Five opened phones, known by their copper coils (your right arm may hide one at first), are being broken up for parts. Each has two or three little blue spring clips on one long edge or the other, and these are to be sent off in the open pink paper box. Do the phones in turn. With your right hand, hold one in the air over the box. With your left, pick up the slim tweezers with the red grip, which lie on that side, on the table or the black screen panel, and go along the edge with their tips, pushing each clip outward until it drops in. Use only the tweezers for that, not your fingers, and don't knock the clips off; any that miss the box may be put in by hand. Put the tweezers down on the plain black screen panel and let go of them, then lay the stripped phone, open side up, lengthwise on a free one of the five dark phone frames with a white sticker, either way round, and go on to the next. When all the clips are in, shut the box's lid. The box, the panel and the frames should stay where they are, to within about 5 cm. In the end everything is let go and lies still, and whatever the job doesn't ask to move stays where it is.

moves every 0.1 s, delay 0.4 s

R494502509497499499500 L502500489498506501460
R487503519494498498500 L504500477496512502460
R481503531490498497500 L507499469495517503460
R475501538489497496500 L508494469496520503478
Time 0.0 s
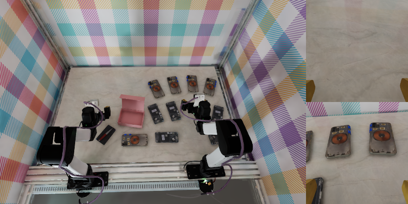C559 R560720388489540591599507509093 L418727376495549587600496508094

R478504533488498496500 L511495474496520503486
R480511529486499495500 L513500472494520503500
R481516528484499494500 L514503469493521503500
R482515527485499494500 L513503469493520503500
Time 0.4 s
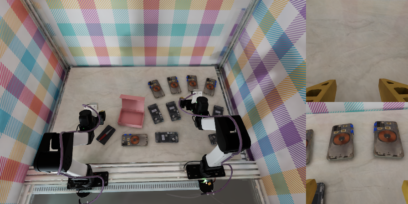C559 R556720394487544589599507511093 L418728369501553585600497500040

R482516528485498494500 L513503467493521503500
R484519529484498493500 L515504465493522503500
R485521526485498493500 L514505466493521502500
R489525521485498493500 L515506461492523502500
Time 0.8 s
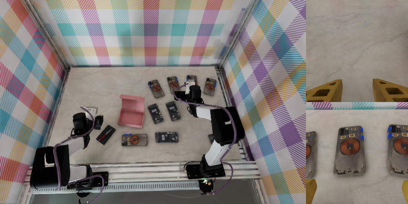C559 R548721408484555582599506515093 L419727361514557581599500483032

R492528514486498493500 L516506457491525502500
R496522508489499494500 L515504465493521501500
R498515502493499496500 L516502467494521500500
R499507498496500497500 L516500471495520500500
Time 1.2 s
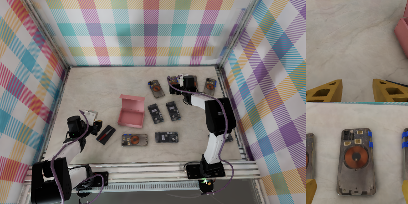C559 R542724418484565574598504517093 L420727352524562575595502468032

R499503500498500497500 L513496473496519500500
R499501502 L512492480498516500500
R498500502 L510490483499514500500
R498500503 L510491485499513499500
